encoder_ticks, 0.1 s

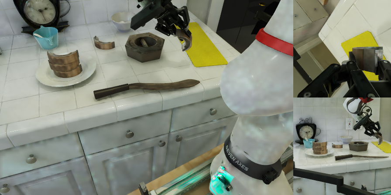R joints -16 6 20 -126 -35 98 76, 415 -110 341, -41 -56 -71, 67 34 -66, 30. Camera -130 374 714, 62 -38 -69, -51 -86 1
1867,2115,2278,613,1647,3158,2915,30

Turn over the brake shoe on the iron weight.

1830,2258,2255,803,1813,2994,2749,0
